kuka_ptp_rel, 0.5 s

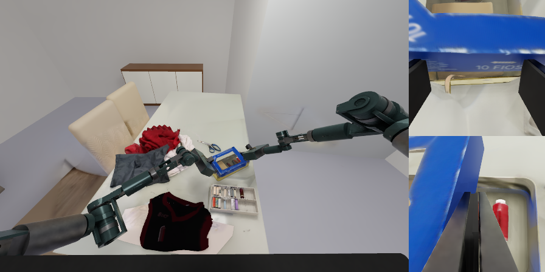R joints -1 83 -65 -53 52 -17 86, 706 -250 101, 48 52 -70, 59 -79 -17, 0. L joints -120 -101 144 -68 -24 57 10, 610 -52 90, 27 -54 -80, -89 -46 1, 59. Torso joints 196. Base. Camera 104 0 780, 76 -1 -66, 0 -100 0

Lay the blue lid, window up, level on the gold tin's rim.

R: PTP_REL {A1 -1.24, A2 0.92, A3 -2.84, A4 4.34, A5 -1.72, A6 -4.24, A7 3.19}
L: PTP_REL {A1 -2.41, A2 -1.50, A3 2.26, A4 4.54, A5 -0.60, A6 -2.65, A7 -2.56}
L: GRIP(60.0)
